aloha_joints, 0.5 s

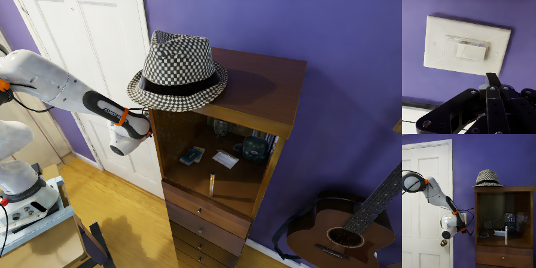R joints -67 22 50 -134 131 122 92, 663 -53 -331, 93 38 2, 8 -15 -99, 0. Camera 255 -813 202, 50 59 -64, 76 -65 1
[-1.166, 0.385, 0.873, -2.338, 2.283, 2.135, 1.599, 0.00]

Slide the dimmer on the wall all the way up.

[-1.074, 0.491, 0.812, -2.192, 2.236, 2.217, 1.525, 0.00]
